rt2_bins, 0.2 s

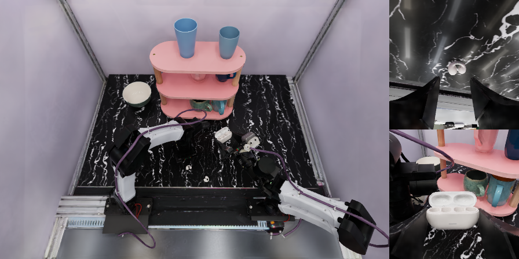R 225 -98 234, 81 57 15, 57 -82 0, 68. L 190 59 37, -10 -1 -100, 35 -94 -2, 45. Camera -167 14 973, 50 1 -87, 1 -100 -1

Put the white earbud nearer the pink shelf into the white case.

0 128 128 128 128 128 128 173 128 128 123 128 128 128 126
